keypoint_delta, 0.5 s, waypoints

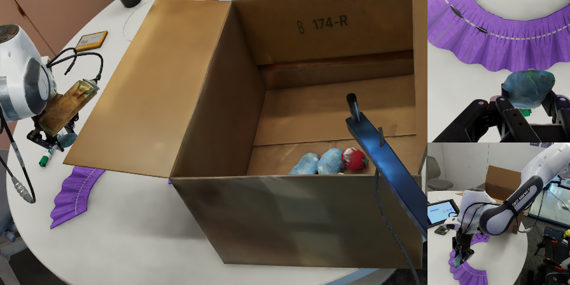R -666 764 916, -22 97 14, -61 -3 -79, 41. Camera 871, -26 67 69, 93 36 0

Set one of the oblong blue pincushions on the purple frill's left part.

R491553505480498471528501534
